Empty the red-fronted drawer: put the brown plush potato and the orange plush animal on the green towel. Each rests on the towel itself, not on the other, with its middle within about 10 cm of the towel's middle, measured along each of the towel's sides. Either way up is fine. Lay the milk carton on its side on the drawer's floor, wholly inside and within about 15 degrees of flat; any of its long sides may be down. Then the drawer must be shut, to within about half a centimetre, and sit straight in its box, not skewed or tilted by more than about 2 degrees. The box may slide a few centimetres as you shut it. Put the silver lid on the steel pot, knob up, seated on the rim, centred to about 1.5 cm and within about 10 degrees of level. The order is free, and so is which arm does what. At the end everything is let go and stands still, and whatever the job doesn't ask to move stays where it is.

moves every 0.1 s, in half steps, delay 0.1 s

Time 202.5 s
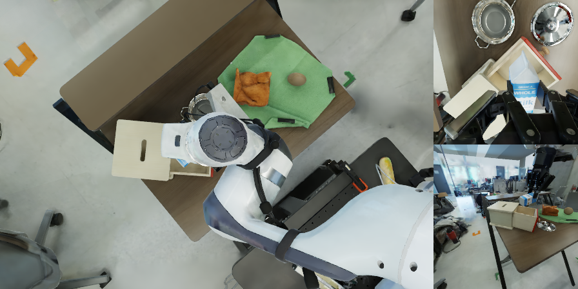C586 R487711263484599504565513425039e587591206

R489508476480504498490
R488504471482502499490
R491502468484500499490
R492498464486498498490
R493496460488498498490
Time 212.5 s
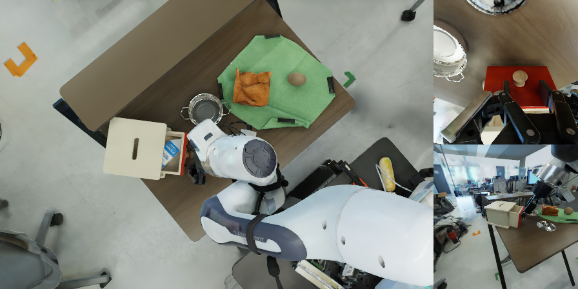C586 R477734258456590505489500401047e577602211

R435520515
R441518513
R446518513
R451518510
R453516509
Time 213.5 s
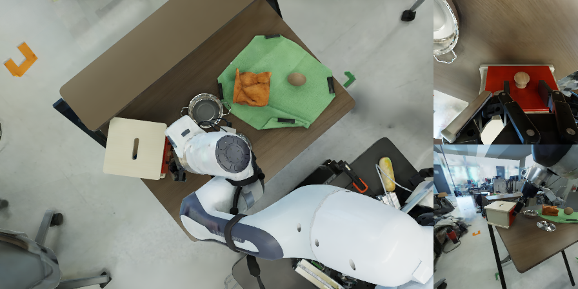C586 R466734259456590505489500401047e571607210

R477516506
R479516506
R479516506
R480514504
R484510504
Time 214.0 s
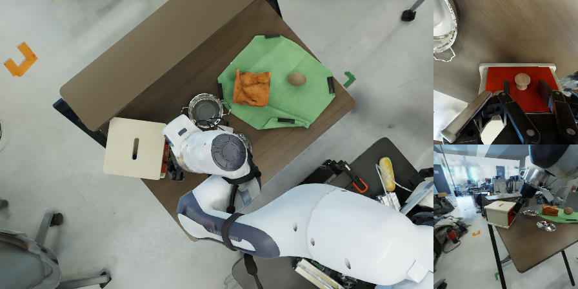C586 R465736260457590504490499401047e570609210

R486504504
R485498502
R485494500
R485492500
R485492500
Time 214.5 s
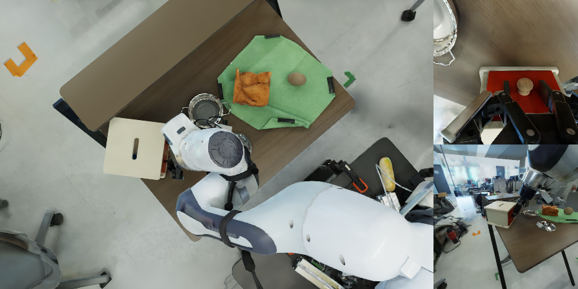C586 R465738260457590504490499401047e569609210

R485492500
R514486496
R544480493501502502500
R545480491
R574480491498510493500
R602480489495518484500
R596480488495516484500
R603480486492520477500
R603482484490526472500
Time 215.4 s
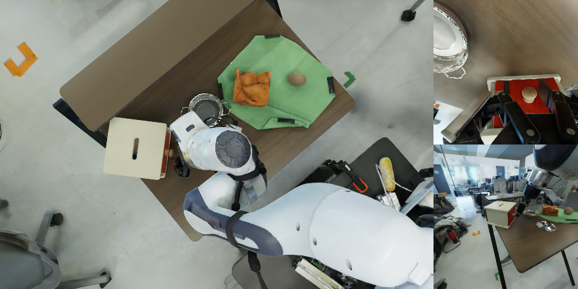C586 R473737262463593505482498402047e570606208

R611486486489532467494
R615486487488534465494
R619488488488534465493
R621490489488534465500
R624494490487532467500
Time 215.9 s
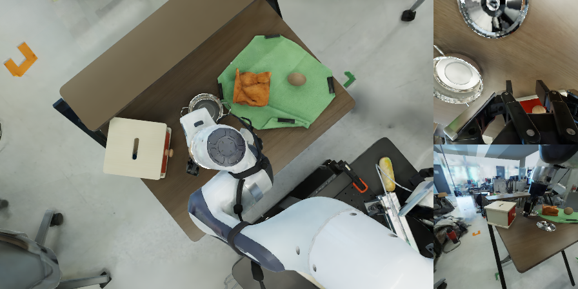C586 R487737263483598505462498407039e568602201

R621498489488530471500
R613500487488524478500
R589498483492518485500
R579500480493512489500
R574498477494508492500
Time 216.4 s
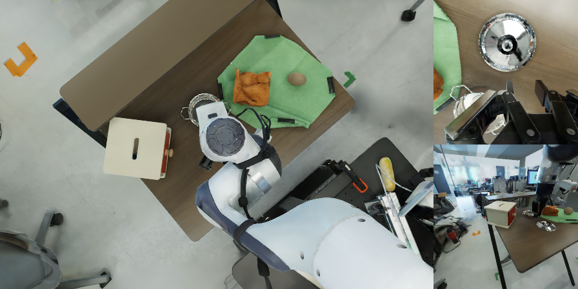C586 R499738265496600503449500414039e568600199

R573498474494506494500
R568498475494504494500
R564496476495504494500
R561494477495504496500
R560494476495504496500
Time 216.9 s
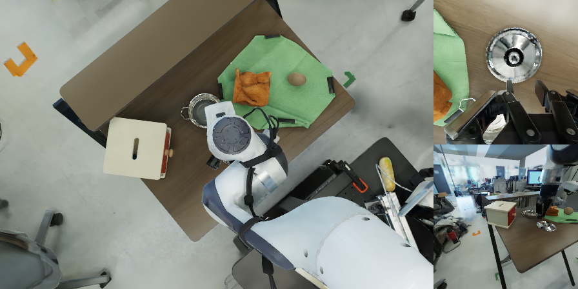C586 R504740265499600502448501415039e569599199

R560494476495504496500
R555494477495502496500
R551492478
R545492476
R541490477
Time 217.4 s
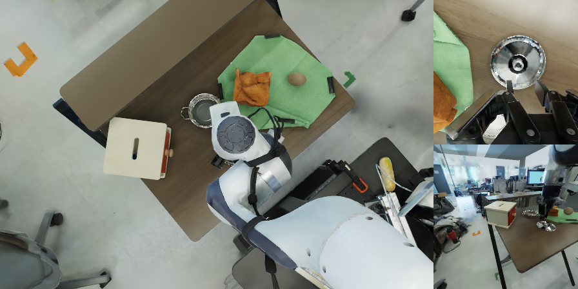C586 R507740265500600502447501415039e570599198

R541490477
R541490477
R538492478
R533496481
R524502484
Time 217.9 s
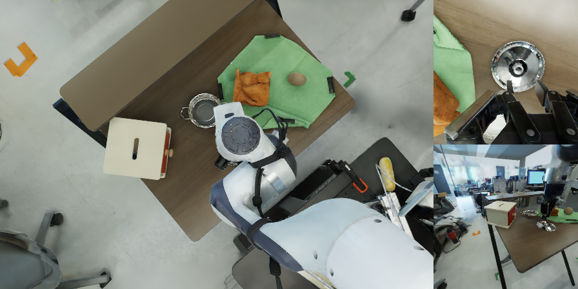C586 R510738264500600501446501416039e571597198

R514508488
R504508493
R497508497
R491506501
R491504503
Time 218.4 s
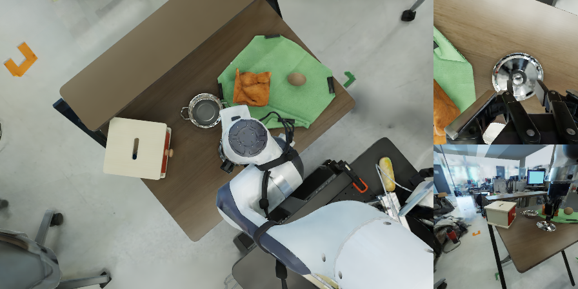C586 R513738261501600499446500416039e573595197

R492504506
R494504506
R493502508
R494502506
R494504506
R494504505
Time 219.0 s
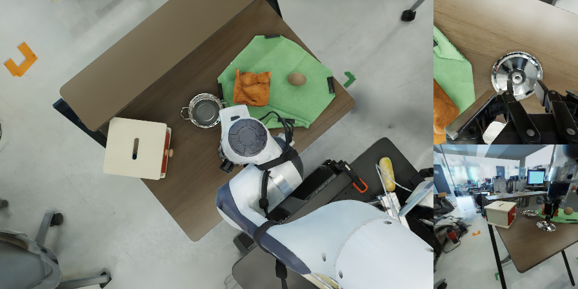C586 R513738262501600499447500415039e573595198

R497506503
R499506502
R499504502
hold
hold
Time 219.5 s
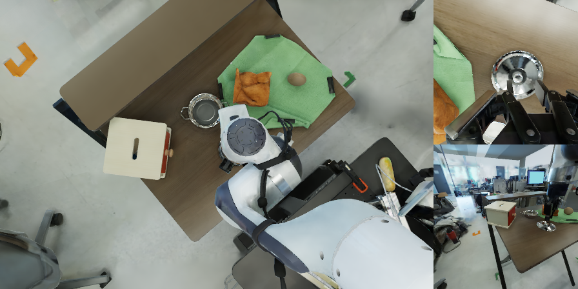C586 R512739262501600499447500415039e572596198

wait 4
R500514500
R499526502
R499536504
R497538503
R497528503
R495524503
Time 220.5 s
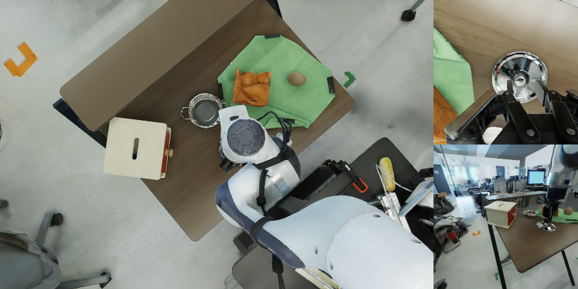C586 R513744263501600500447500415039e571598199

R496518501
R496518501
R496520499
R496520499
R496516499
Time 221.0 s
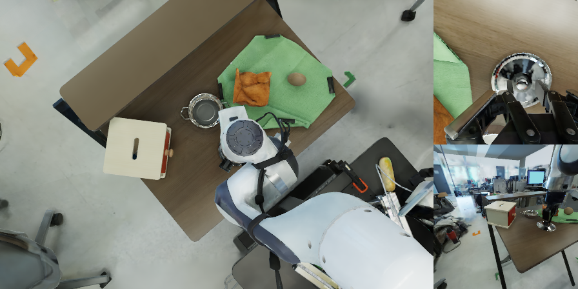C586 R513747263501600500447501415039e569600201

R496510499
R496504499
hold
hold
hold
